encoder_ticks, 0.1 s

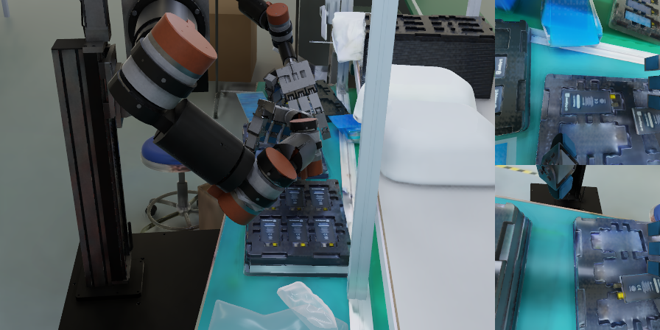R joints 139 -88 5 64 -51 25 -70, 297 -20 81, -33 -20 -92, -53 -77 36, 137, tips -101 -34 149, -160 -195 131, -132 -215 127, -102 -232 126. L joints -148 -57 -4 92 48 24 95, 427 208 62, 27 24 -93, 53 -84 -6, 139, tips -104 38 147, -153 199 130, -125 218 128, -91 229 130. Torso joints 510. Base. Camera 116 -1582 872, 8 88 -47, 100 -9 0
3624,1051,2102,2782,1466,2328,1252,137,-101,-34,149,-160,-195,131,-132,-215,127,-102,-232,126,366,1395,2001,3099,2599,2318,3124,139,-104,38,147,-153,199,130,-125,218,128,-91,229,130,510,0,0,2048

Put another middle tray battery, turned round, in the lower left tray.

3620,1042,2072,2816,1439,2279,1290,139,-101,-34,149,-160,-195,131,-132,-215,127,-102,-232,126,371,1438,2025,3162,2596,2284,3132,142,-104,38,147,-153,199,130,-124,218,129,-91,228,130,510,0,0,2048
